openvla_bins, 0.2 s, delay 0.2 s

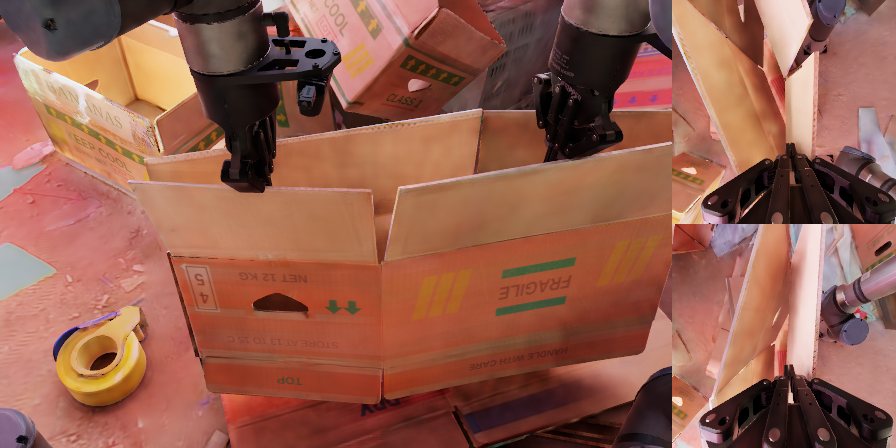R 246 -68 636, 0 72 70, 25 67 -69, 4. L -80 -31 627, 9 72 69, -14 70 -70, 4. Camera 867, 0 -72 -69

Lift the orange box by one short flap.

127 135 122 131 128 129 0 129 129 127 131 138 139 0
